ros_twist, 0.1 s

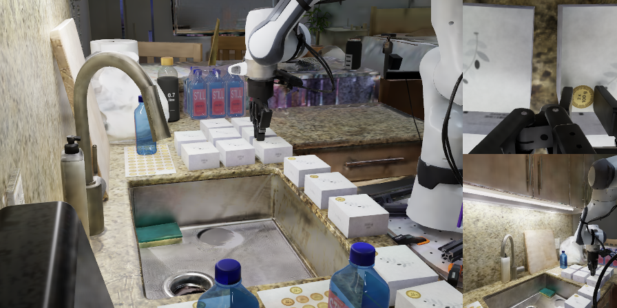R 251 -431 59, 0 0 -100, 15 99 0, 18. Camera 875 772 459, -39 -87 -32, -91 41 0

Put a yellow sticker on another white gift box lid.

twist: {linear: {x: 0.000, y: 0.000, z: 0.000}, angular: {x: 0.00, y: 0.00, z: 0.00}}
gripper: {position: 0.011}
